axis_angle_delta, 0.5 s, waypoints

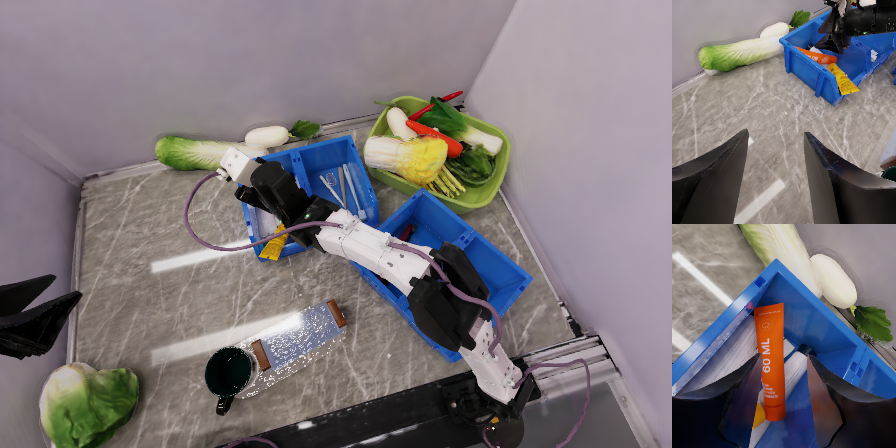R 548 60 140, 82 40 -41, 56 -72 41, 43. L 334 366 308, 76 -63 -17, -64 -77 0, 50. Camera 140 -4 758, 39 -10 -91, -25 -97 0

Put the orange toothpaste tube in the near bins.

right position: 3.4 0.2 -8.0; rotation: 0.13 0.89 0.44 6.9; gripper: 5.1
left position: 0.0 0.0 0.0; rotation: 0.37 -0.61 -0.70 0.1; gripper: 5.0
